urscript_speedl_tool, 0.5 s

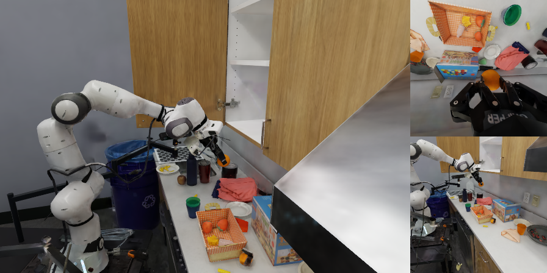R 80 455 1105, 47 85 24, -33 -9 94, 44. Camera 841, 0 29 96, 100 0 0

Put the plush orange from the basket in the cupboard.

speedl(in_tool([-0.173, 0.071, -0.190, -0.10, -0.56, -0.27]), a=5)
rq_move(245)
